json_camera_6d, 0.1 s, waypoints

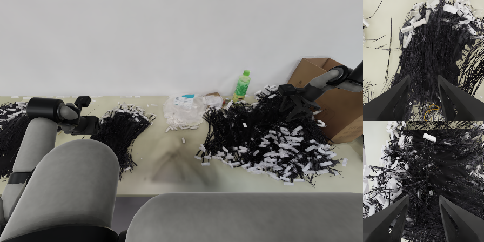R 415 -27 588, -33 66 67, 0 -71 70, 53. L -367 34 617, -1 25 97, 100 -2 2, 48. Base. Camera 582, 0 -69 -72
{"right": {"position": [0.415, -0.027, 0.588], "rotation": [-0.945, -0.234, -0.230, 0.005, -0.710, 0.704], "gripper": 0.053}, "left": {"position": [-0.367, 0.034, 0.617], "rotation": [-0.027, -0.969, 0.247, 1.000, -0.023, 0.019], "gripper": 0.048}, "base": [0.000, 0.000, 0.000]}

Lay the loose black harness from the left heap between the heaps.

{"right": {"position": [0.396, -0.058, 0.539], "rotation": [-0.923, -0.330, -0.198, 0.112, -0.722, 0.682], "gripper": 0.080}, "left": {"position": [-0.367, 0.034, 0.617], "rotation": [-0.024, -0.968, 0.250, 1.000, -0.022, 0.010], "gripper": 0.050}, "base": [-0.001, 0.000, 0.000]}
